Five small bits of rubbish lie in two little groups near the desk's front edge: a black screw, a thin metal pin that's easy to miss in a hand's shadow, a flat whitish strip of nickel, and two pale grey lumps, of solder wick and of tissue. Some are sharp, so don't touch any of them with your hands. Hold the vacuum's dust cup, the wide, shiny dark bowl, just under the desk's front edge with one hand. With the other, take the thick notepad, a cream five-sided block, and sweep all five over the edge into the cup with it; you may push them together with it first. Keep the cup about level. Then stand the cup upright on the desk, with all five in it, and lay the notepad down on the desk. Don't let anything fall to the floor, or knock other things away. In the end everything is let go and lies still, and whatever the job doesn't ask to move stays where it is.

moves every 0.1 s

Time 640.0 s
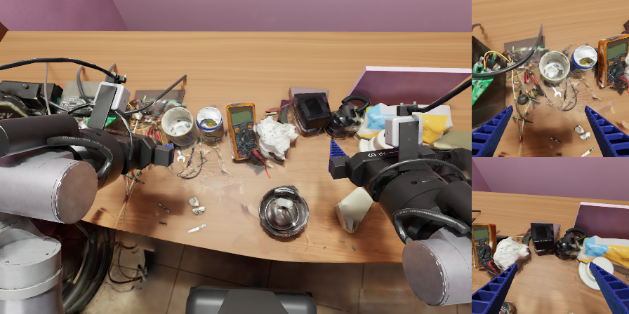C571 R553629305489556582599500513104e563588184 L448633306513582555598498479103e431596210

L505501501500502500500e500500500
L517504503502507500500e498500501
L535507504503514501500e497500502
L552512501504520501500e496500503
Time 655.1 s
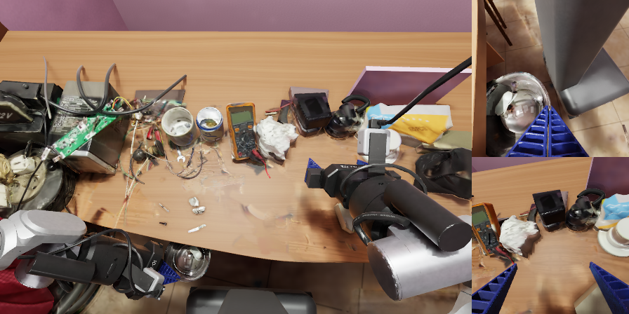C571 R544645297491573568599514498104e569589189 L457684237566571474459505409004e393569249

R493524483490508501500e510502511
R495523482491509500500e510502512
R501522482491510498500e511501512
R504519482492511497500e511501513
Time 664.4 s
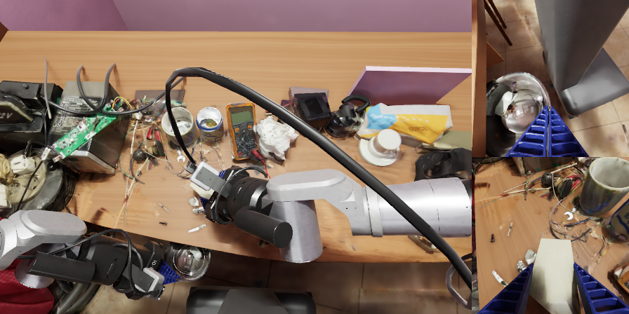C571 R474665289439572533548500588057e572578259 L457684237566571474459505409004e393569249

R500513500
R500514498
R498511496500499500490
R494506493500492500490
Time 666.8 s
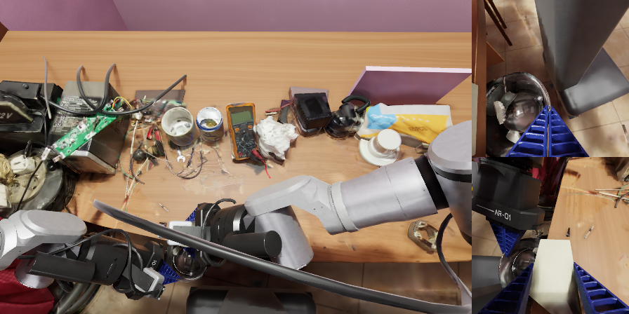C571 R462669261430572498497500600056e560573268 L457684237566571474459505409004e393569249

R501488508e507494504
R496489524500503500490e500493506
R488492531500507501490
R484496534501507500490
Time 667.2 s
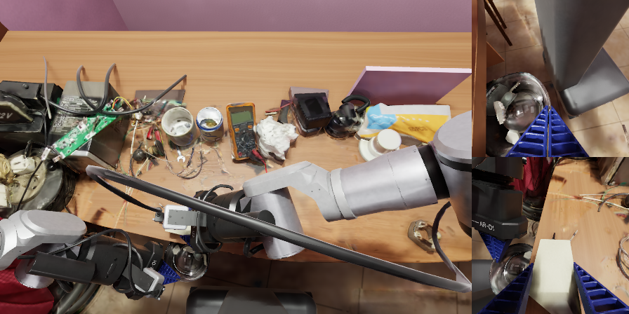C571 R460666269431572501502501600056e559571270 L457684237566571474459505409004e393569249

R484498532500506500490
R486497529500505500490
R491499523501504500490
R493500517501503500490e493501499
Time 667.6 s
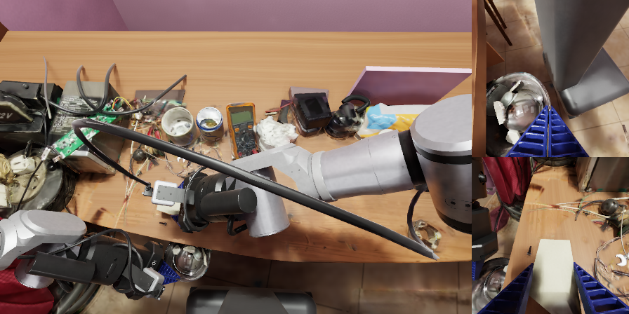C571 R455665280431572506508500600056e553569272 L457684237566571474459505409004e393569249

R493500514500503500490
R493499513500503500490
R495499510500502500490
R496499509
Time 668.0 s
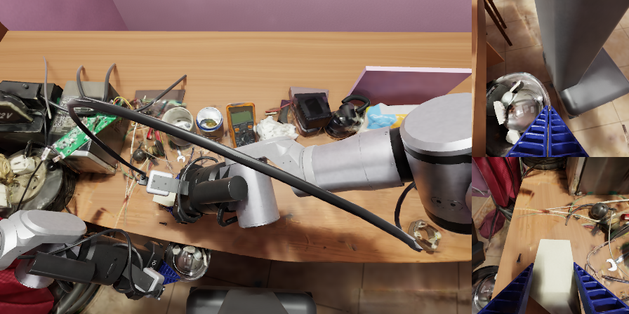C571 R452665284431572508512501599056e550569272 L457684237566571474459505409004e393569249

R497500507500502500490
R497500507e500505496
R497500507
R496499507499502501490
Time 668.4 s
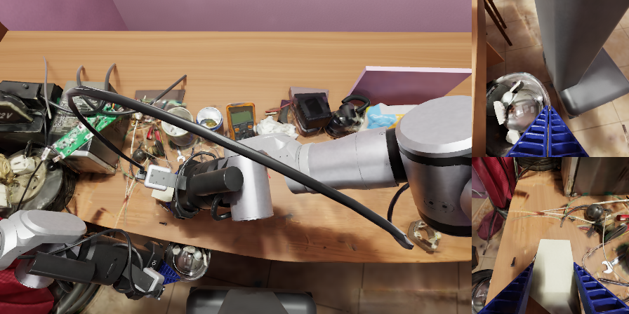C571 R451665287431572509514501599056e549569271 L457684237566571474459505409004e393569249

R497499505
hold
hold
hold
R500505500 L495500500
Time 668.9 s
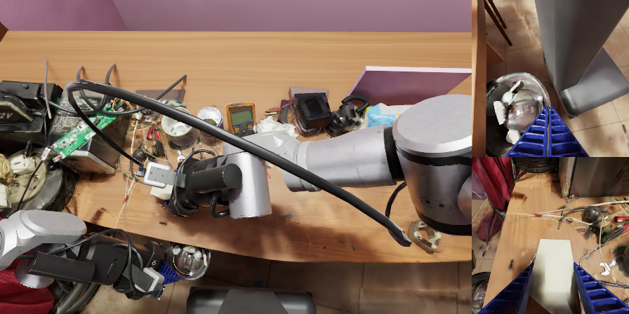C571 R451665288431572509514501599056e548569271 L457684236566570474459505409004e393569249

R500511500 L491500501
R501513500 L486500502
R502512499e497509493 L485500503
R501507499e501508494 L490500502
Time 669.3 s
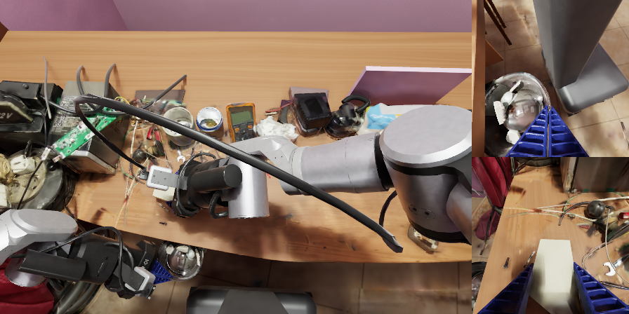C571 R451669288431572509513500599056e546571270 L452684237566571474459505409004e392568248

R498502495 L490500502
R497501490 L488500502e495499491
R498501490 L490501502e495500491
R497501489 L490501502
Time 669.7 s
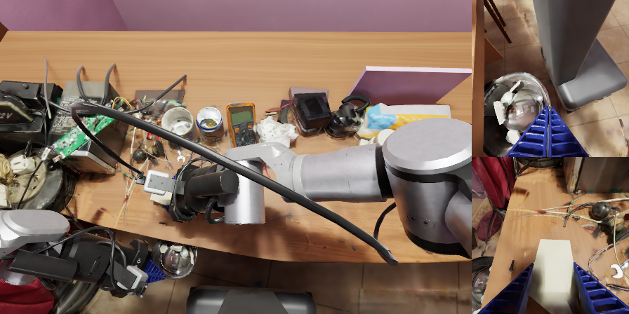C571 R450669285431572510514500599056e547574267 L449684238566570474459505409004e391568245

R497501489 L488500502
R498501490 L489501502
R497501489 L490500502
R496501488 L488499502
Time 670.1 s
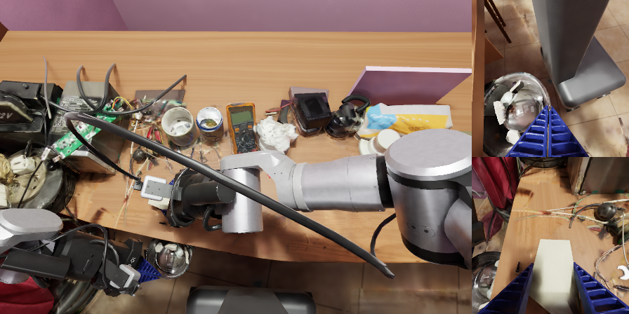C571 R448669282431572510514500599056e547576265 L445684238566570474458505409004e390568245

R497501489 L489500502
R497501489 L489501502
R496501488 L488500502
R497501489 L490501501
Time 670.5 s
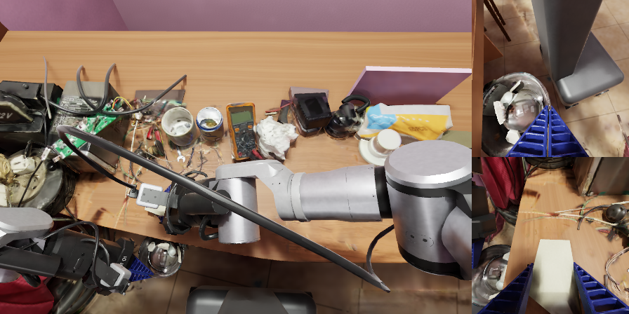C571 R447669278431572510514500599056e548578263 L440684239566570474459505409004e390568244

R497501488 L492500502
R496501488 L490500502
R495501484 L491500502
R495501484 L494500501
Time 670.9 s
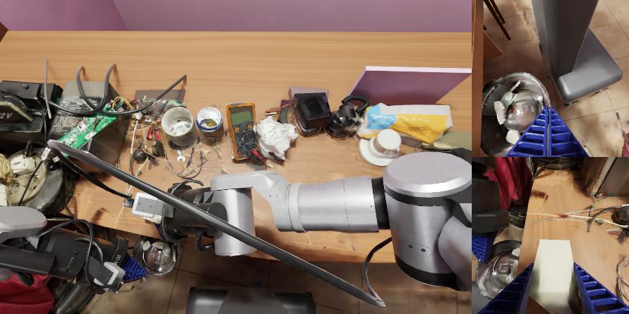C571 R445670274431572510514500599056e547581260 L437685239566571474459505409004e390568243

R495501485 L498500500
R495501485
R498501490
R498501490
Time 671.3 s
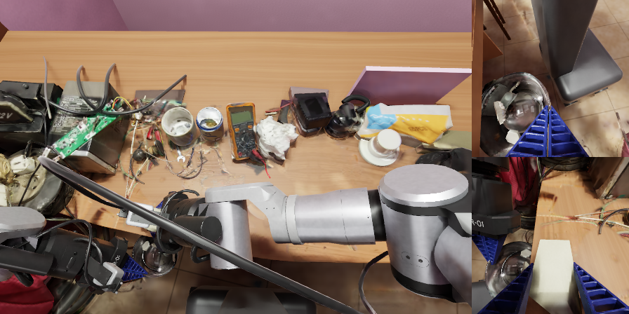C571 R443670270431571510514500599056e547583258 L437685239566571474459505409004e390568243

R497501490
R497501489
R498500490
R498500491
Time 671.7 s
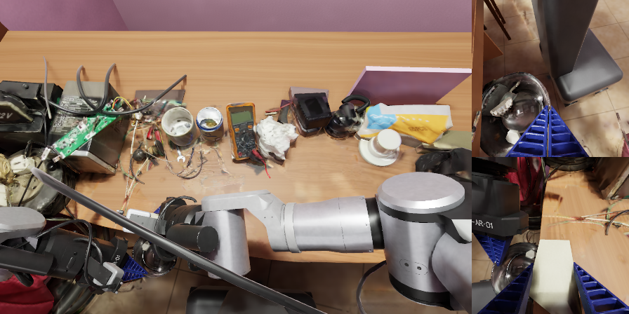C571 R442670267431572510514500599056e547584256 L437685239566571474459505409004e390568243

R497501491
R498501493
R500499497
R502498501
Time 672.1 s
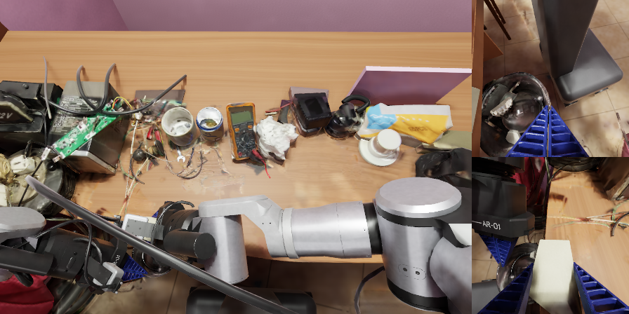C571 R442669265431572509514500599056e546585255 L437685239566571474459505409004e390568243

R502497503
R502497504
R501496504
R501496503
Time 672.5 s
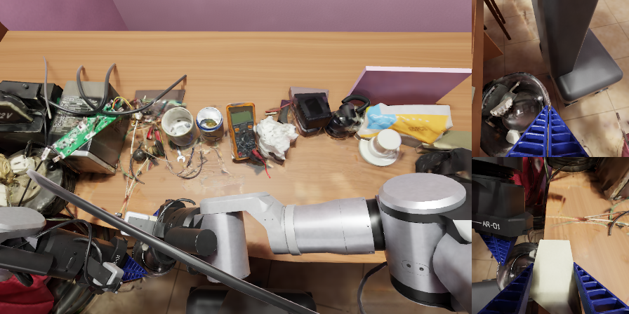C571 R442668266431572509514501599056e547584256 L437685239566571474459505409004e390568243

R501497504
R502497503
R503496504
R502496503
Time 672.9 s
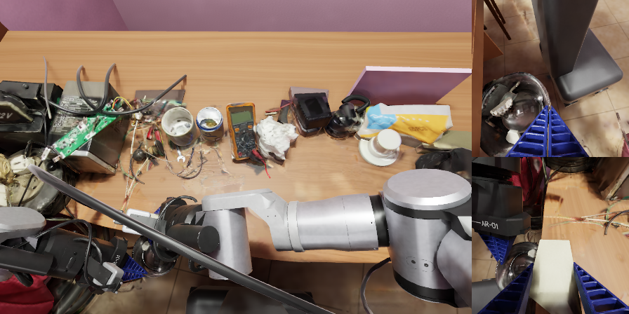C571 R443668267431572509514501599056e548583257 L437685239566571474459505409004e390568243

R502496503
R502497503
R502497504
R502497503
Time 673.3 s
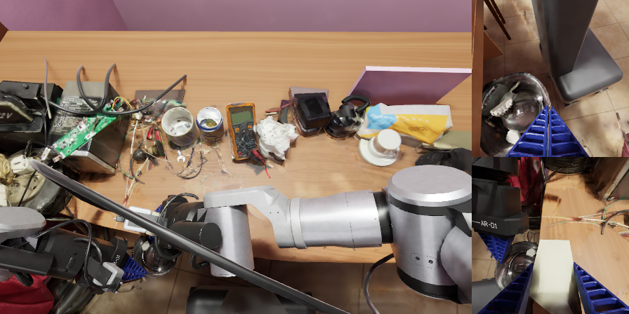C571 R444667268431572509514501599056e549583258 L437685239566571474459505409004e390568243

R501498502
hold
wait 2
R506499502 L499500494
R512499503 L498500488
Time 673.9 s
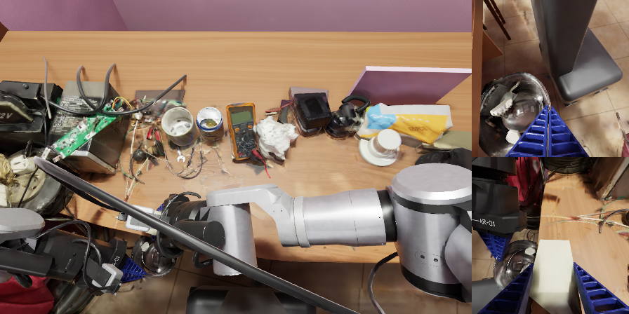C571 R446666268431572509514501599056e551583258 L437685238566571474459505409004e389568242

R514499503 L498500485
R510499501 L499500488
R511499501 L499498490
R513500502 L499496490
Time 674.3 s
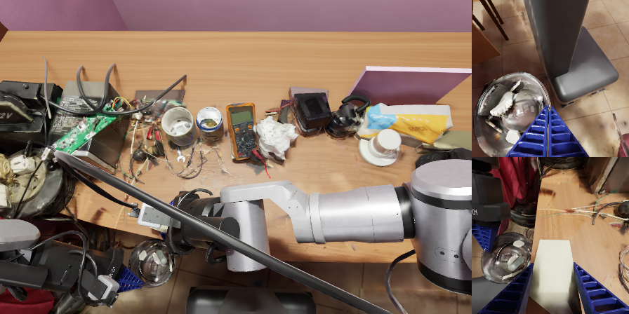C571 R451666270431572510514501599056e556582259 L436684233566571474459505409004e388567240

R515500502 L500495490501500500497
R511500500 L500495492
R511500500 L501491495
R513500501 L501488499501500499497
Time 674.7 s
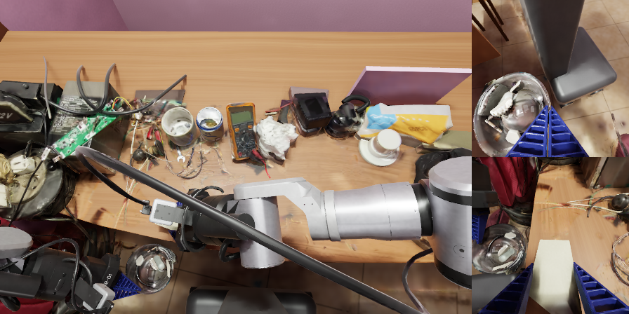C571 R456666271431572510514501599056e560581260 L435681230566571475459506409004e385563238

R515500502 L502486499502500499497
R512500501 L502487500
R511500500 L503487499
R512500501 L502486499501500499497
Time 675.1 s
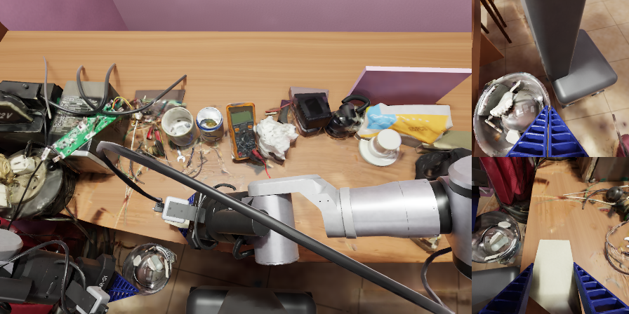C571 R461666272431572510514501599056e565579260 L436675230567571477459508409004e382558238

R513500501 L501486499
R512500501 L502486499502500499497
R513500501 L503486501
R514500502 L503485501
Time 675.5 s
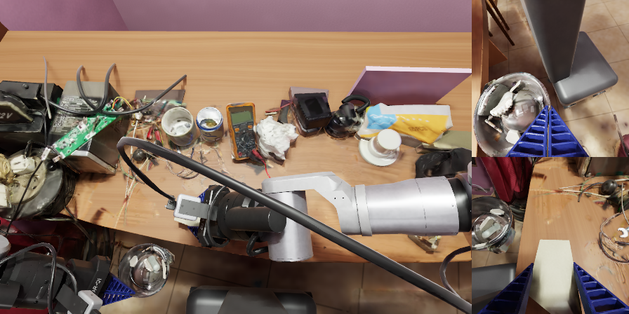C571 R467666273431572510514501599056e569578260 L436669230568570478460510409004e379553237

R514500502 L503485502502500500497
R512500501 L502487501
R512500501 L504492505501498499497
R513500501 L506496511501497499497
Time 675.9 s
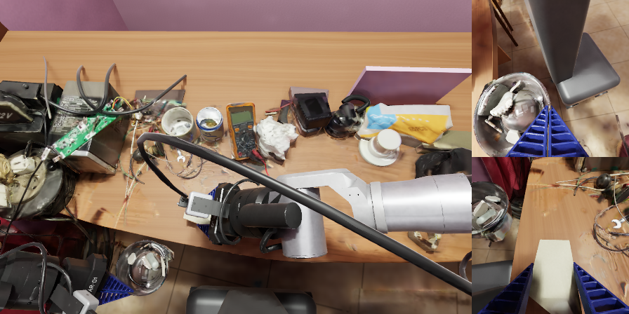C571 R472666274431572510514501599056e574576261 L437665232568570481461512409004e378549237

R514500502 L506497514501496500497
R512500501 L505497512501497500497
R511500501 L505498512501497500497
R512500501 L506500514501496500497
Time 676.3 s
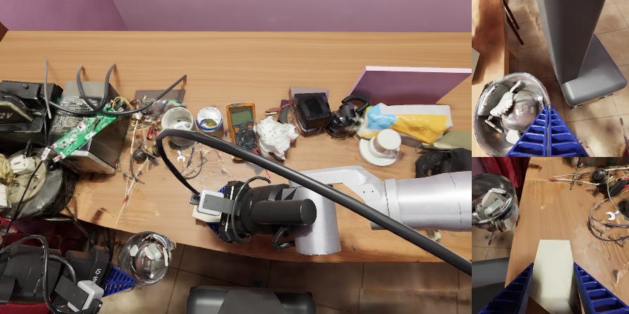C571 R477666275431572510514501599056e577574261 L439664237569571485466513407004e378548237

R513500501 L506500515501496500497
R513500501 L507500515501496499497
R511501501 L507501515501496499497
R510503501 L506501514501496500497
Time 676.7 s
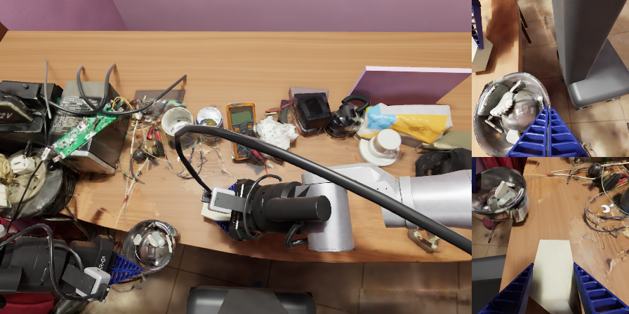C571 R481666276431572509514501599056e580572261 L441664243570570490472515405004e378549237

R509504501 L506501513501496500497
R510505502 L507500514501496500497
R507506501 L507500514500496500497
R503507500 L507500514500496500497
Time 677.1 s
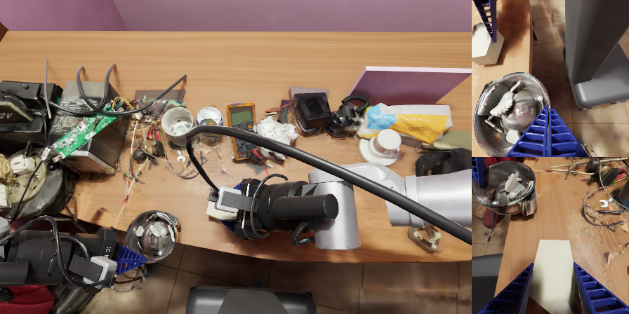C571 R484667277431572510514500599056e581571261 L443665248571571494478515404004e378550238

R501507499 L507501515501496499497
R500507498 L507500514501497499497
R501505498 L504500508
R501503499 L504500508501498500497
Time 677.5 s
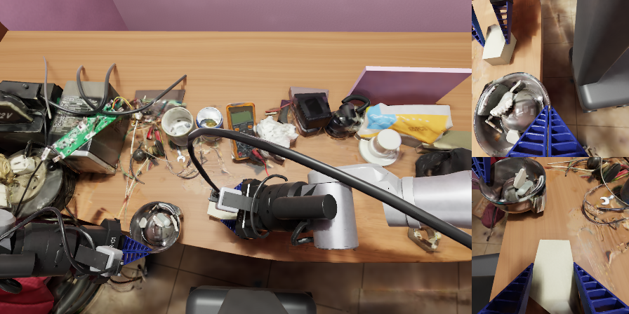C571 R484669277431572510514500599056e581572261 L445665253571570498481516403004e379551239

R500502498 L505501509501497500497
R500501498 L506500510500497500497
L505500508500497500497
L504500508
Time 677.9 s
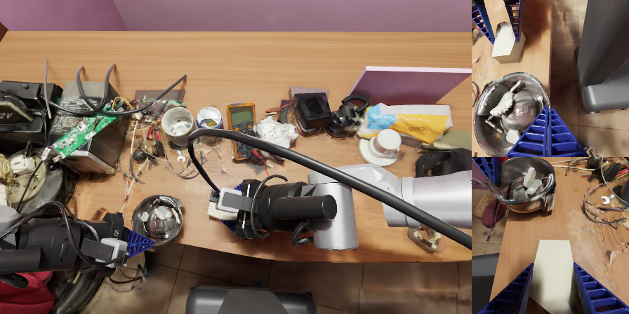C571 R484669277431572510514501599056e581572261 L447665256571570501486517402004e379551239

L504501507501498500497
L504501506
L503500505
L504500505500499499497
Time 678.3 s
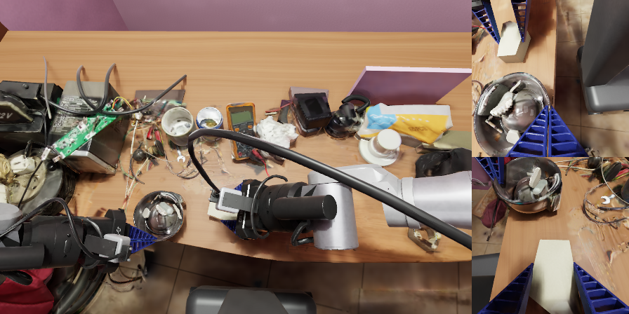C571 R484669277431572510514501599056e581572261 L448665259571570503487517402004e380552239

L503500505
L503500505500498500497
L503500504
L503500505
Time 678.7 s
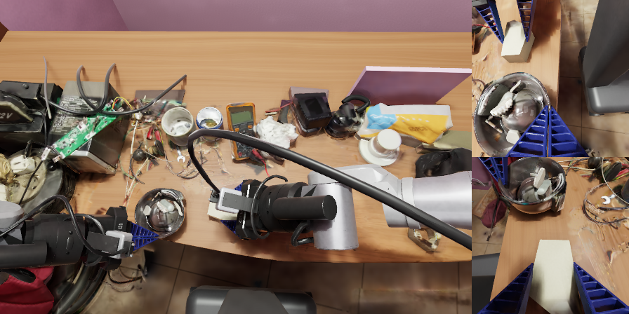C571 R484669276431572510514501599056e581572261 L448665260571570505489517402004e380552240

L503500505500499500497
L503500504
L502501503500499500497
L503500504501499499497
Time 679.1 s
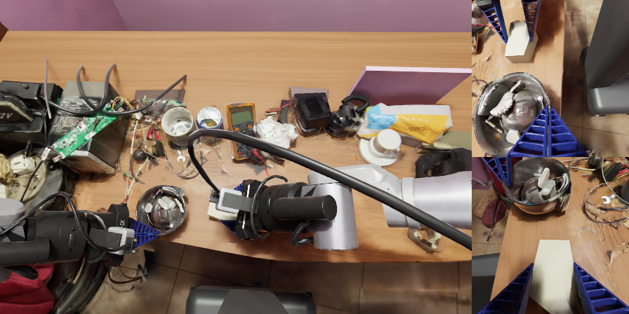C571 R484669276431572509514501599056e581572261 L449665262571570506491518402004e380552240

L503500504501498500497
L503500504
L503500504
L502500503
